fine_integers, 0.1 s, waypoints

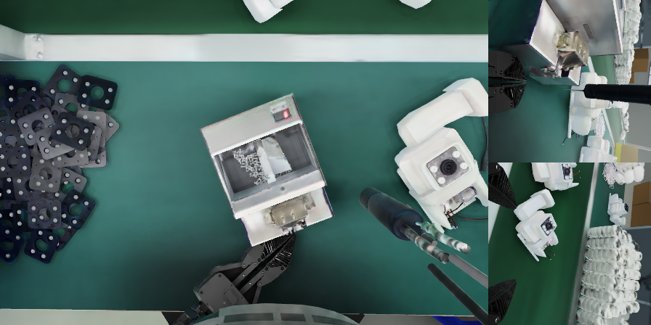R 374 -339 230, 78 21 -59, 26 -97 -1, 92. L 92 -30 23, 60 -72 -35, -76 -65 2, 0. Camera 276 19 809, -9 3 -100, 0 -100 -3
37366,-33868,22986,-26794,-3451,-13493,9240,9166,-2992,2291,20355,-9262,14023,0

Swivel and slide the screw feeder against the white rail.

37366,-33868,22986,-26794,-3451,-13493,9240,11679,-1301,3364,20057,-9668,14106,0
